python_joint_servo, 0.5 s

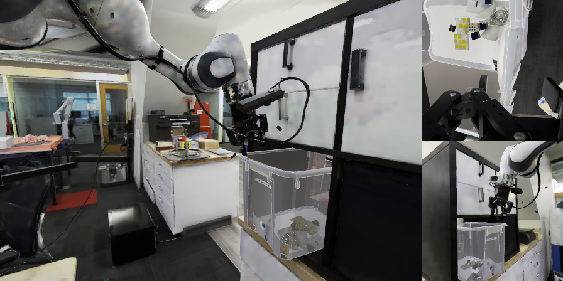R joints 20 5 -17 -108 -1 132 -81, 664 40 378, 33 -1 -95, -94 9 -33, 66. Camera 234 -457 504, 48 87 -15, 88 -48 1
arm.servo_j([0.357, 0.081, -0.295, -1.877, -0.016, 2.298, -1.416])
arm.gripper.move(0.066)

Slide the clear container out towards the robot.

arm.servo_j([0.330, 0.243, -0.298, -1.754, 0.050, 2.258, -1.462])
arm.gripper.move(0.060)
